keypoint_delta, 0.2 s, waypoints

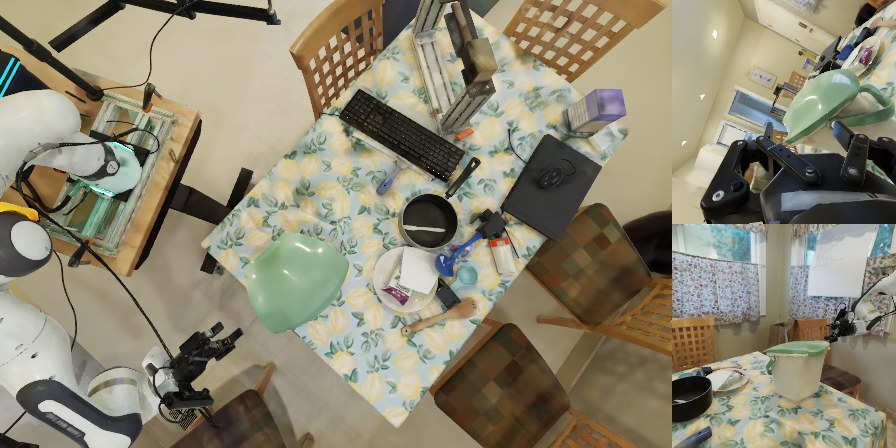R -263 819 -146, 76 -2 65, 29 90 -31, 80. Camera 1086, 0 99 15, 100 0 0

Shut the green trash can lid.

R491509485496499505491512510
